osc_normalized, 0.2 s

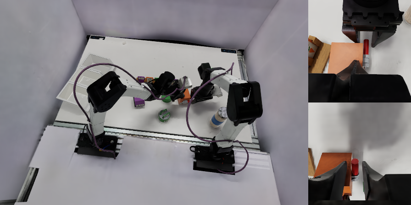R 293 -193 43, 0 0 -100, -95 -30 0, 27. L 292 -126 89, 29 -85 -45, -95 -31 -1, 0. Camera -198 5 891, 47 3 -88, 11 -99 2

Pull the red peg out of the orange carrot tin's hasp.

[-0.002, 0.004, -0.005, 0.004, 0.003, 0.002, 0.47, -0.001, 0.000, 0.005, -0.008, -0.005, 0.000, 1.00]
